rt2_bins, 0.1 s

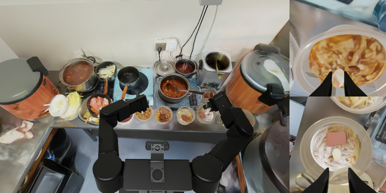R 497 -419 140, 0 17 -98, 92 38 6, 28. L 495 87 86, -10 -2 -99, 31 -95 -1, 17. Camera -86 38 1331, 50 2 -87, 2 -100 -1

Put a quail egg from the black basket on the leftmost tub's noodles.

0 128 128 128 128 128 128 182 128 128 129 128 128 128 219
